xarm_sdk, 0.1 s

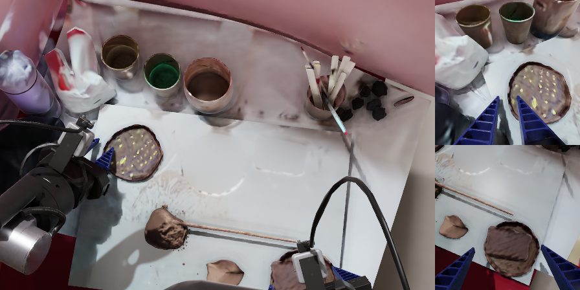R 214 -125 65, 50 23 -83, 42 -91 0, 103. L 390 240 18, 71 -30 -64, -40 -92 -1, 29. Camera 127 0 1230, 24 4 -97, 15 -99 0
right.set_servo_cartesian([213.7, -125.4, 64.8, -179.8, -33.5, 24.8])
right.set_gripper_position(846)
left.set_servo_cartesian([390.0, 239.6, 18.4, -179.4, -50.2, -24.0])
left.set_gripper_position(235)

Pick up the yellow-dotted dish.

right.set_servo_cartesian([215.4, -124.9, 71.7, -179.9, -33.8, 24.8])
right.set_gripper_position(850)
left.set_servo_cartesian([390.8, 238.8, 17.2, -179.6, -50.1, -23.8])
left.set_gripper_position(229)
